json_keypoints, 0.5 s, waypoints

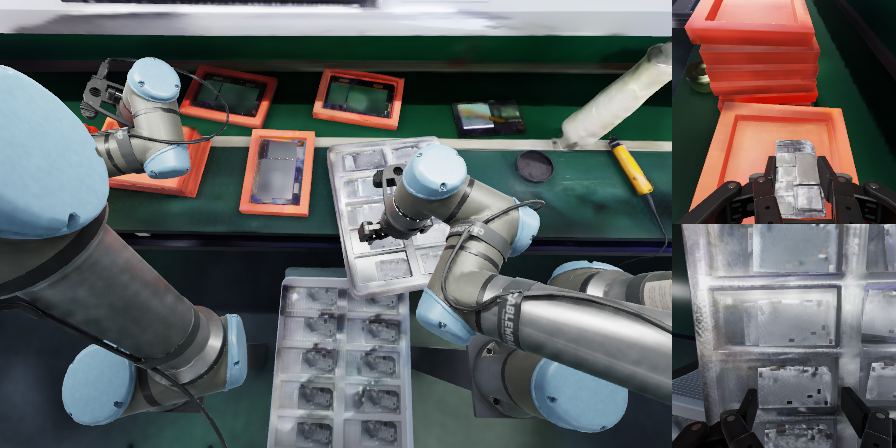R 282 -107 61, 2 6 -100, 17 -98 -6, 81. L 517 520 95, 15 67 -73, 99 -12 9, 43. Camera 64 5 751, 34 1 -94, 1 -100 0
{"right": {"points": [279.5, -113.9, 180.6, 272.8, -57.1, 63.7, 290.3, -156.0, 58.0]}, "left": {"points": [499.3, 439.5, 182.9, 548.0, 516.0, 98.3, 485.7, 523.3, 92.5]}}

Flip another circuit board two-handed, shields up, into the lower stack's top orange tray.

{"right": {"points": [279.4, -113.9, 180.4, 272.7, -57.4, 63.5, 290.1, -155.8, 57.8]}, "left": {"points": [505.7, 439.8, 171.9, 548.4, 523.7, 92.9, 496.5, 530.2, 89.3]}}
